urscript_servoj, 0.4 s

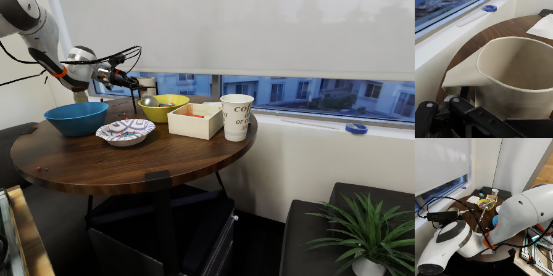R joints 58 57 -14 -65 -62 103 -62, 661 417 57, 69 -64 -34, -67 -74 2, 87. Camera 144 -484 252, 64 64 -42, 70 -71 -2
servoj([1.0159, 0.9907, -0.2382, -1.1430, -1.0883, 1.7939, -1.0839])
rq_move(2)

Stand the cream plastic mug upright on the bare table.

servoj([1.0246, 0.9700, -0.2284, -1.1497, -1.0745, 1.7675, -1.1262])
rq_move(0)
